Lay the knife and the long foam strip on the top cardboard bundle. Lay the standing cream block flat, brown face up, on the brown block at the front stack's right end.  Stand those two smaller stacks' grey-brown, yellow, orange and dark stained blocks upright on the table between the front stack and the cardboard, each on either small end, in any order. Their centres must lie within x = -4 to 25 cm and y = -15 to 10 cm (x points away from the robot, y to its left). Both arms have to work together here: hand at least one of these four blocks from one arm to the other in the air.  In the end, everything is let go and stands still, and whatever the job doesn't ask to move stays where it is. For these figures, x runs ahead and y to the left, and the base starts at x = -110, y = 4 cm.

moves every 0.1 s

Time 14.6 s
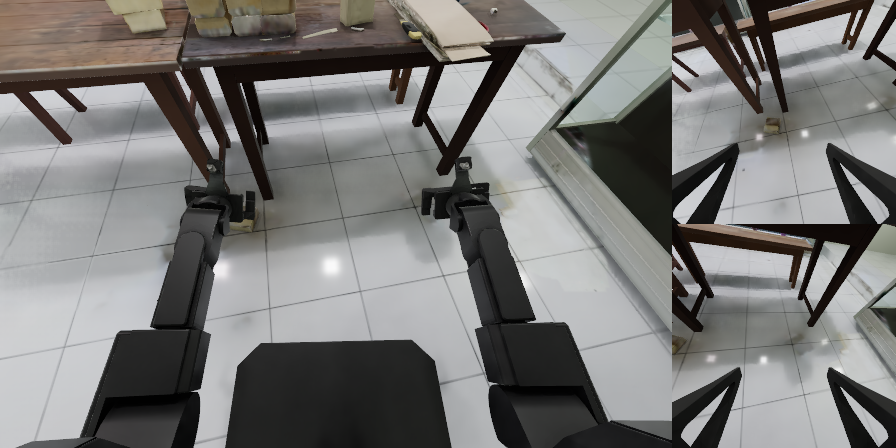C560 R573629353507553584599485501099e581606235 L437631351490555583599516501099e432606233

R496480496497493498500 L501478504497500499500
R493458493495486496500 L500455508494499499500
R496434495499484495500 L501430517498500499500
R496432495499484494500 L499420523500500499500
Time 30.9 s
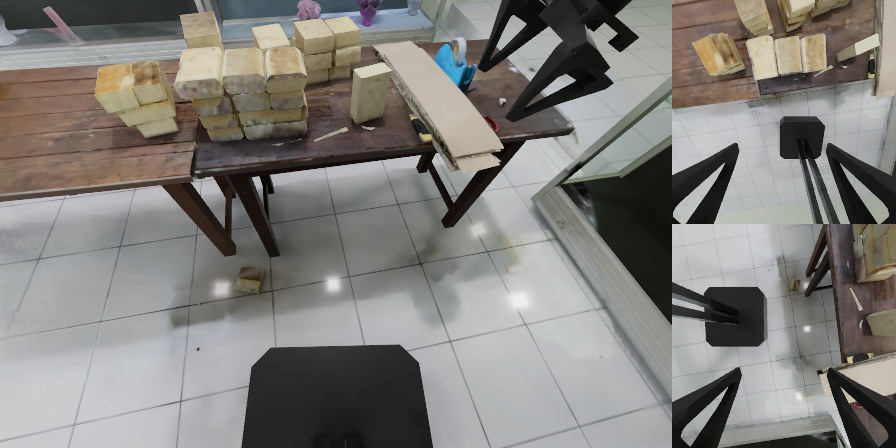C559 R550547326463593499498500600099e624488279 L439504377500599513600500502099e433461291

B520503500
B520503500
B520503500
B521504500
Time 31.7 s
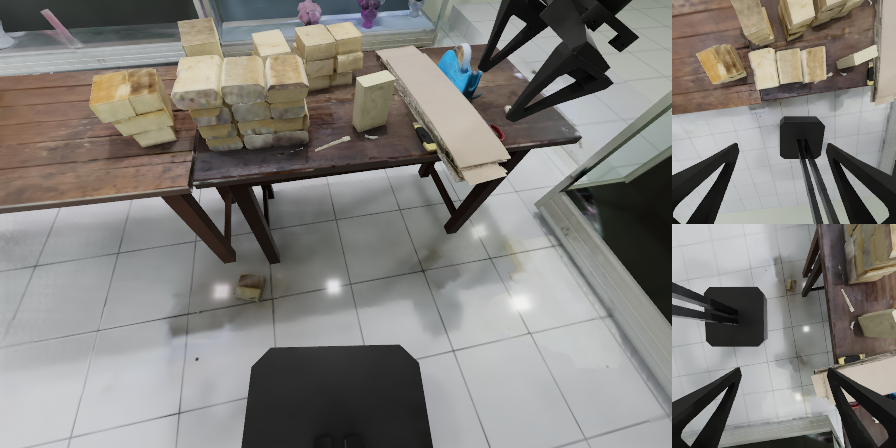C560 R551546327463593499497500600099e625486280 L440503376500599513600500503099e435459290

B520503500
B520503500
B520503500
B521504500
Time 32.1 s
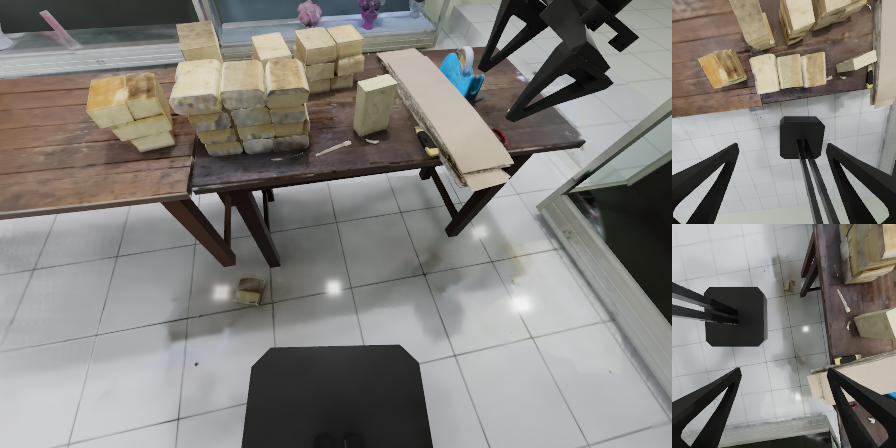C560 R550547324463593499499500600099e623488277 L439504375500599513600500501099e433461290

B521504500
B521504500
B521503500
B520503500
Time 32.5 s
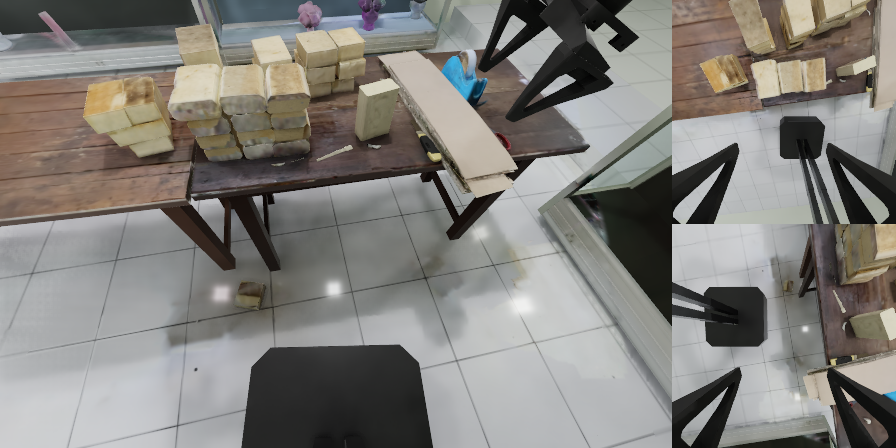C560 R549545325463593499498500600099e623485278 L438502376500599513600500502099e432458290

B520503500
B520503500
B520504500
B521504500
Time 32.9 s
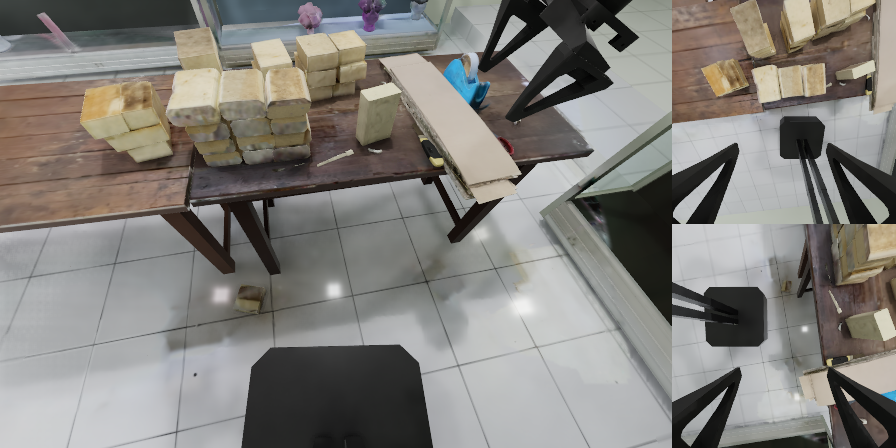C559 R552544326463593500501500600099e625485277 L442501379500599513600500500099e434458294

B521504500
B521503500
B521503500
B521503500
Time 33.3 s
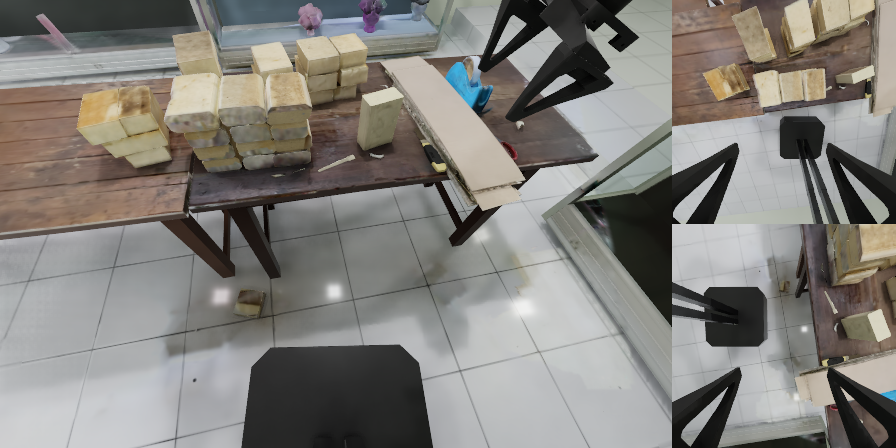C560 R549548327463593499498500600099e623488280 L438505377500599513600500503099e433461291

B520503500
B520504500
B520504500
B520504500
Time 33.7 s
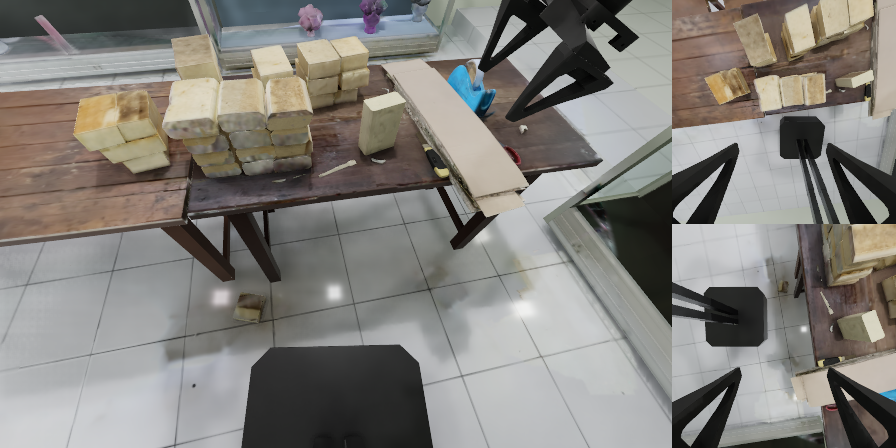C559 R548546326463593499497500600099e622486280 L437502376500599513600500503099e431459290

B521504500
B521503500
B521503500
B521503500
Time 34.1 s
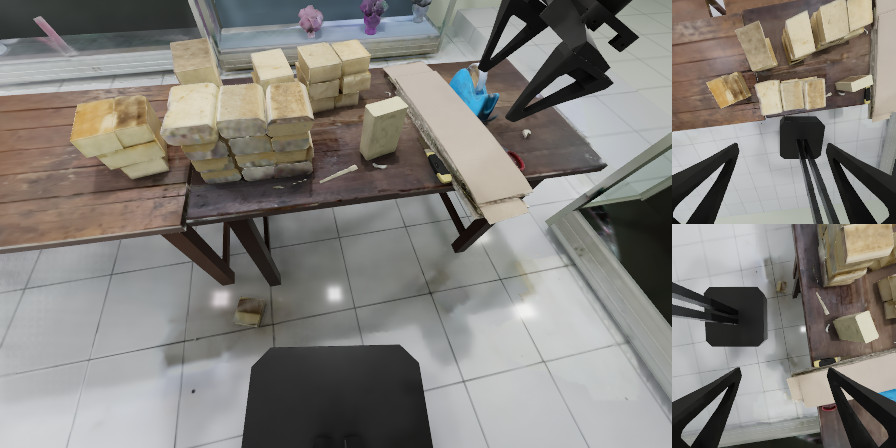C559 R553551325463593498497500600099e628491279 L441507374500599513600500503099e437464288

B520503500
B520504500
B520504500
B520504500
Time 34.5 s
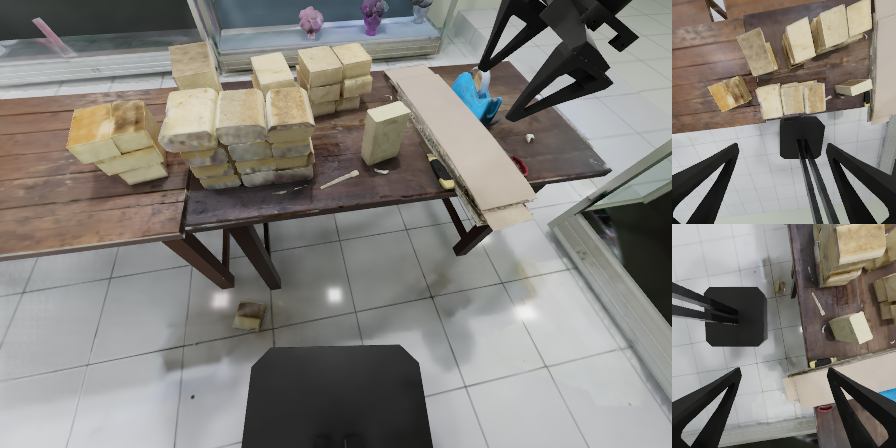C559 R549546327463593499497500600099e623487281 L438503377500599513600500503099e433460291

B521503500
B521503500
B521503500
B521503500
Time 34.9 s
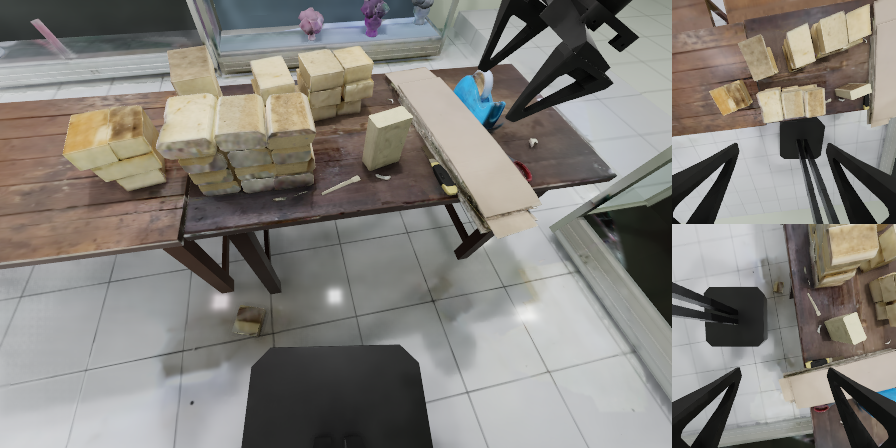C559 R551546327463593499498500600099e625486280 L439502377500599513600500503099e434459291

B520504500
B520504500
B520504500
B520503500
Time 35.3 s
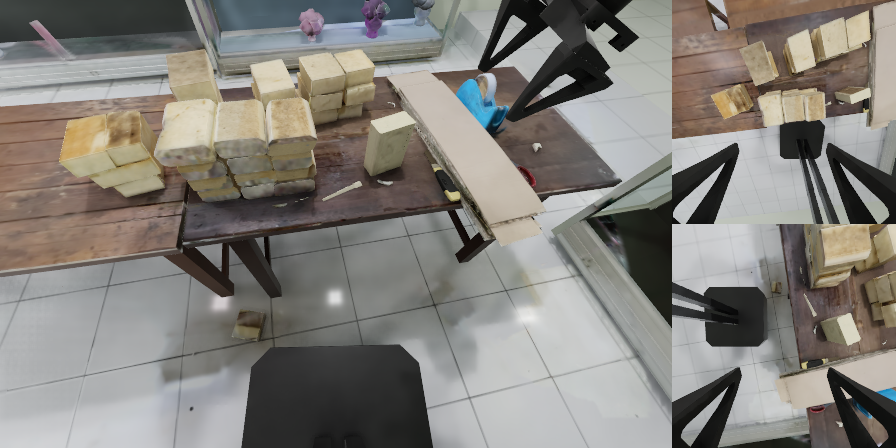C560 R554549329463593499498500600099e628489282 L443506379500599513600500502099e437462294

B521503500
B521503500
B521503500
B521504500
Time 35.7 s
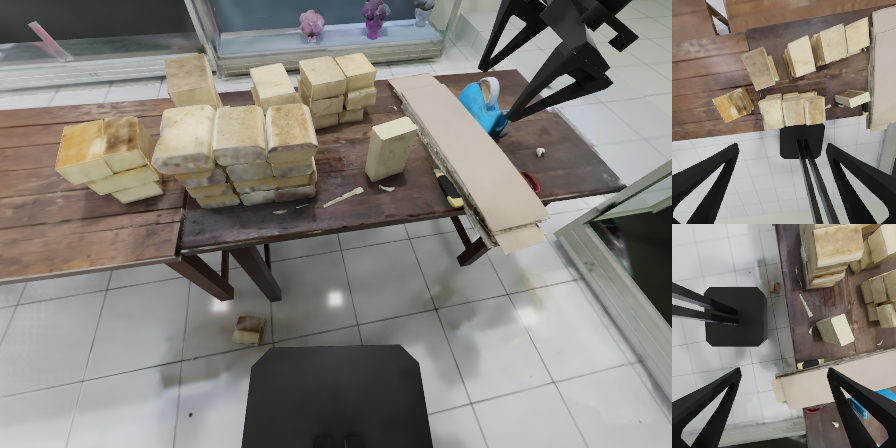C559 R550548327463593499498500600099e624488280 L438504377500599513600500503099e433461291

B520504500
B520504500
B520504500
B520503500
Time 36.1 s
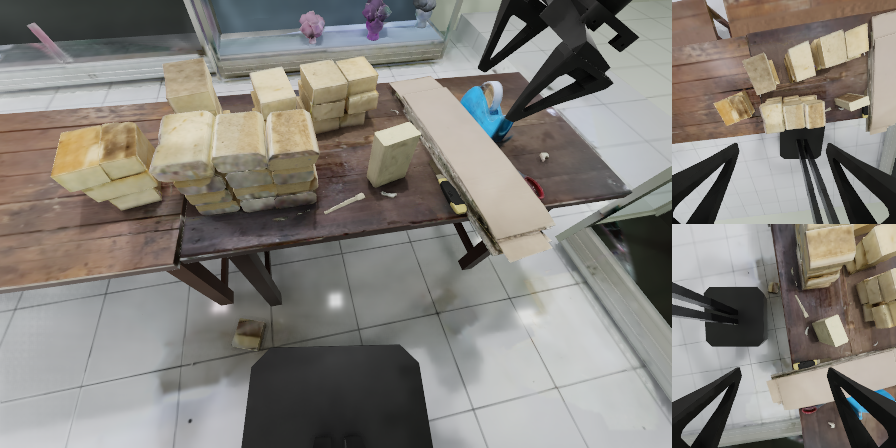C559 R550546327463593499497500600099e624486281 L439502377500599513600500503099e433459291

B521503500
B521503500
B521503500
B521504500
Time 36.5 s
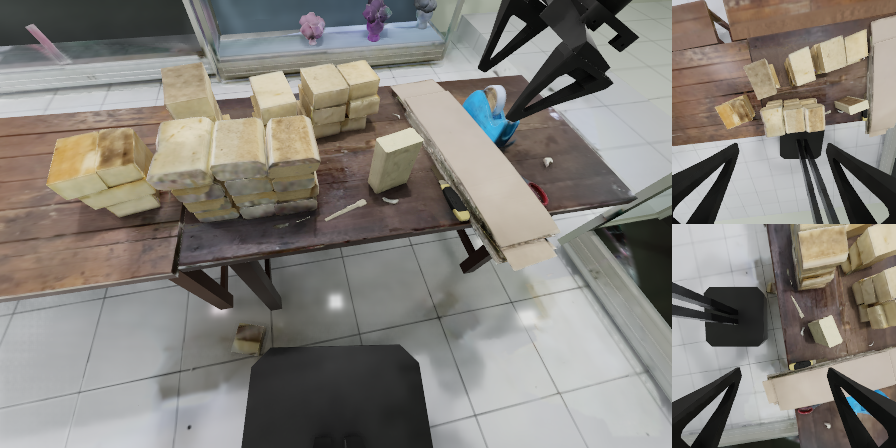C559 R551545333463593499497500600099e626485286 L440501382500599513600500503099e435458297

B520504500
B520504500
B520503500
B520503500
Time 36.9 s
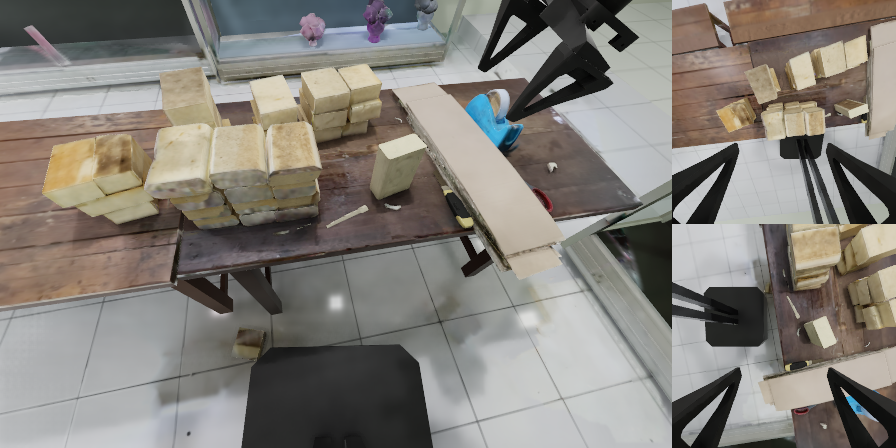C560 R552546326463593499497500600099e626487279 L441503375500599513600500503099e436460289

B521503500
B521503500
B521504500
B521504500
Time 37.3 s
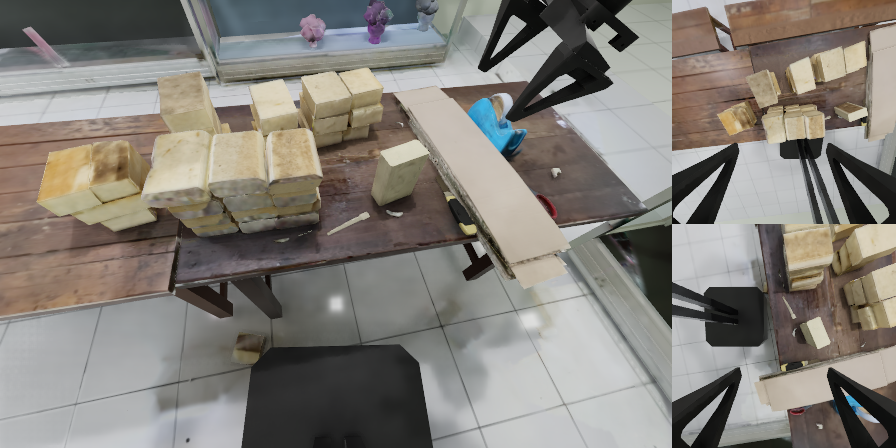C559 R551547328463593499499500600099e624487280 L440504379500599513600500501099e434460293

B520504500
B520503500
B520503500
B520503500
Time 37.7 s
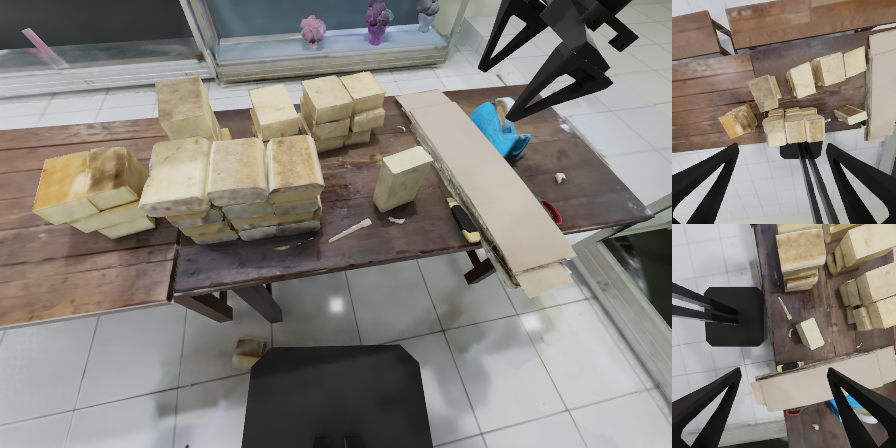C560 R552544328463593498497500600099e627484282 L440500377500599513600500504099e436457291

B516503500
B511502500
B506502500
hold
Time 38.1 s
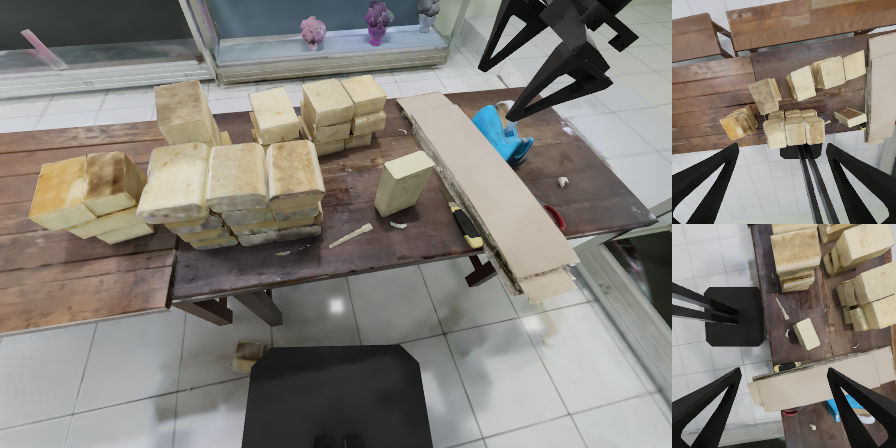C560 R548547326463593499498500600099e622487279 L437504377500599513600500502099e431460291

hold
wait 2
R498513507500496500500 L492510495499499500494
R495526513500492500500 L484521490499497500494
R493534519498492499500 L479529484498497499500
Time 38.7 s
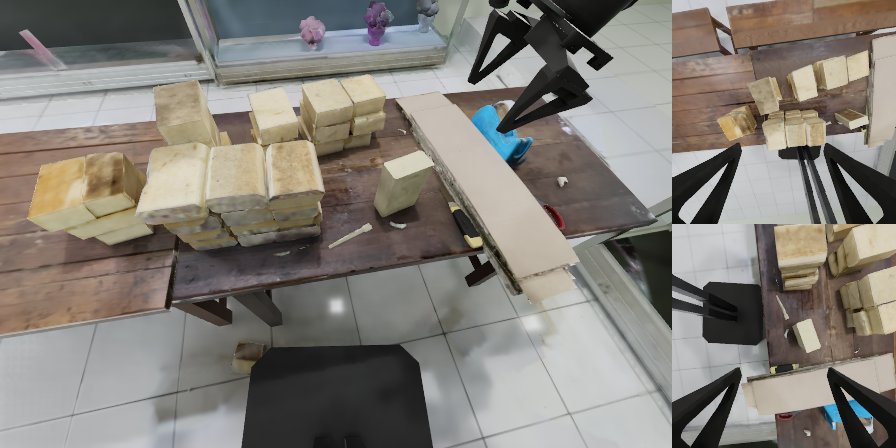C560 R548554328463593496490500600099e620490283 L434509375500599512600499505093e427461290

R493519514499495499500 L486516488e468509494
R493516516500496500495 L488515488498500500494e468513495
R493522518501492500495 L494521489499500496494
R491533521499492499500 L483531485497498499500
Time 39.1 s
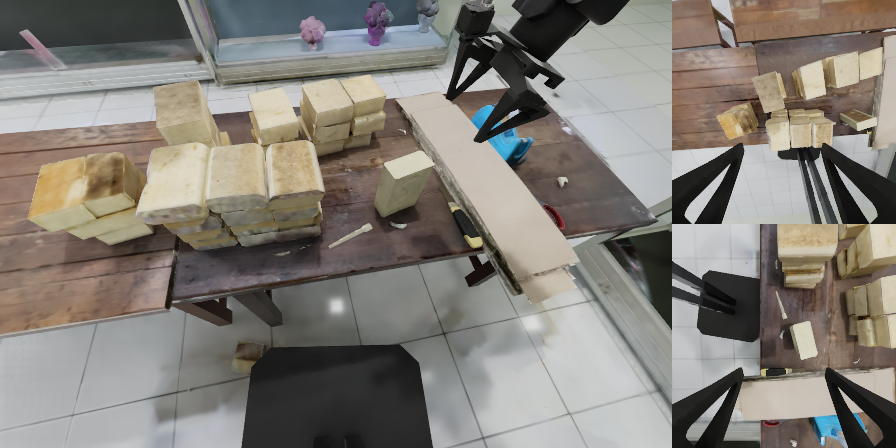C560 R546564333465593492480500598094e615496290 L428516371500599512600499509087e415465287

R493521514499496499500 L488521489e475516497
R494517515500496500500 L487520490498499500493e472519497
R493523517501492500500e486525518 L491524489499499496493
R489533521499492500500e479533523 L483528485498498499500
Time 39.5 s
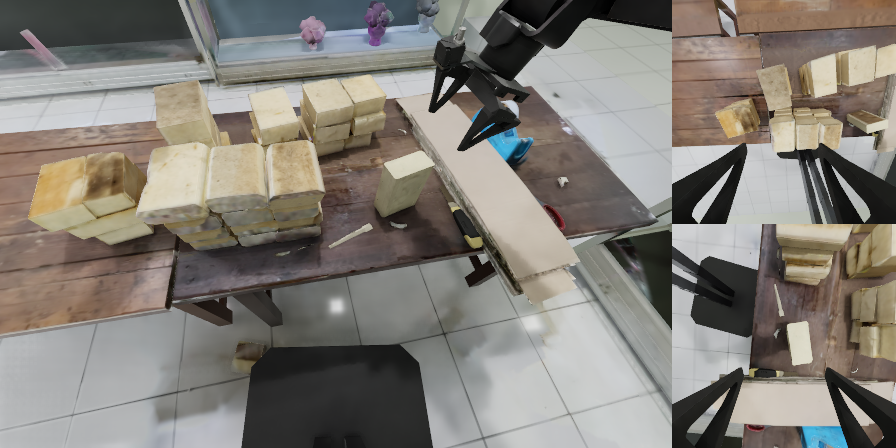C560 R545573338467594489469500595094e610504297 L422525367500600510599498512081e406471285

R490522513499496501500 L489518489
R492516516500497500494 L487520489498499500493e481515495
R493520518501492500494 L484524489499498501493e478518494
R488531522500492501500 L482531484498497498500
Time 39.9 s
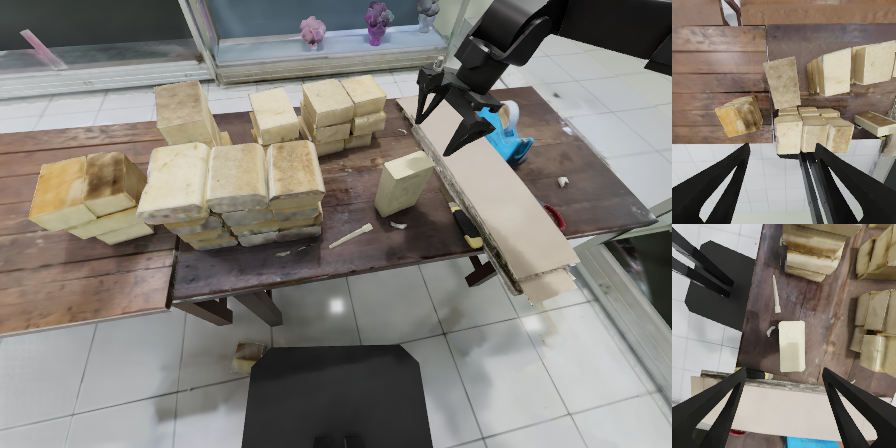C560 R543583344470595487459500591088e604513302 L416533363500600508599499516074e399476283

R488523511498497501500 L488519489
R491505506e491501506 L489517490498499500494
R499495505 L483522489499498500494
R503495505 L478531485498497500500
